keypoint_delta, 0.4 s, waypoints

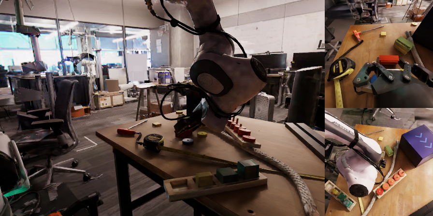R 72 241 694, -43 64 64, 83 0 56, 64. Camera 258, -1 22 98, 100 3 0

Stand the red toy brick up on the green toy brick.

R506424530528530468447529438
